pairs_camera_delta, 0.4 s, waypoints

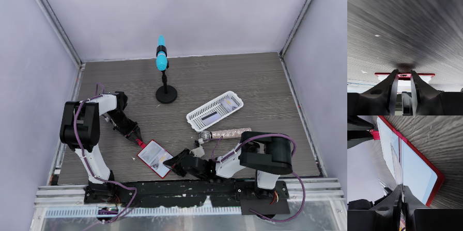R -28 200 956, -63 -19 75, 45 70 56, 2. L -165 114 1032, 30 66 69, 66 -66 36, 19. Camera 953, -5 -51 -86

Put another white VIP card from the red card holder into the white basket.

R: position x=+24 y=+11 z=-12 rotation rx=-0.1 ry=+0.8 rz=+0.2 grip=-2 | L: position x=+0 y=+0 z=+0 rotation rx=+0.0 ry=+0.0 rz=+0.1 grip=-19
